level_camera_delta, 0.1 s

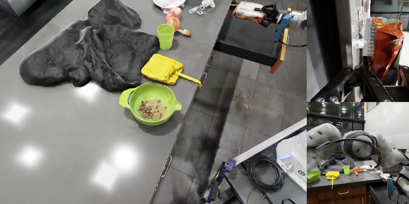R 571 694 1004, -84 14 52, -11 -99 9, 33. Camera 763, -1 86 52, 100 1 0

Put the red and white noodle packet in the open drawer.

R536527498488528483467
